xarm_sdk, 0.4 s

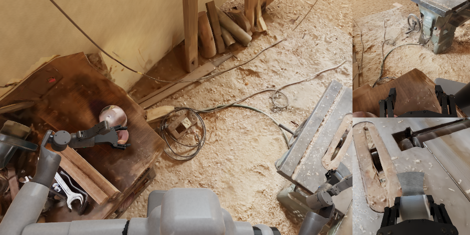R 263 -716 40, 48 -72 -51, -83 -56 0, 47. L 363 267 210, 25 -84 -49, -95 -31 3, 71. Camera 69 53 1215, 36 1 -93, 4 -100 1
right.set_servo_cartesian([262.6, -716.4, 40.2, 179.6, -59.5, -55.6])
right.set_gripper_position(553)
left.set_servo_cartesian([363.2, 267.5, 210.1, 176.3, -60.8, -68.8])
left.set_gripper_position(832)

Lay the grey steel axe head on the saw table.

right.set_servo_cartesian([262.3, -715.6, 40.1, 179.6, -59.5, -55.7])
right.set_gripper_position(847)
left.set_servo_cartesian([363.3, 267.5, 210.1, 176.3, -60.8, -68.8])
left.set_gripper_position(841)
